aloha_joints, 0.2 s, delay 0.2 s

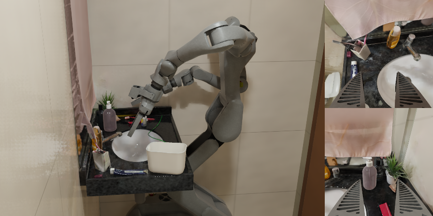R joints -119 3 -9 -151 -10 -51 -3, 496 -201 162, 91 -3 -40, -2 -100 3, 92. L joints -47 62 151 -129 -133 16 45, 517 226 158, 47 -4 -88, -14 -99 -4, 90. Camera 534 1786 836, -10 -93 -34, -99 10 0
[-0.820, 1.086, 2.634, -2.258, -2.324, 0.285, 0.787, 0.75, -2.073, 0.060, -0.158, -2.633, -0.170, -0.882, -0.051, 0.77]

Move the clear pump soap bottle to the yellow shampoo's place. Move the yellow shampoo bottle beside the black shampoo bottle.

[-0.729, 1.038, 2.599, -2.275, -2.278, 0.138, 0.817, 0.77, -2.023, 0.076, -0.188, -2.577, -0.184, -0.880, -0.080, 0.78]
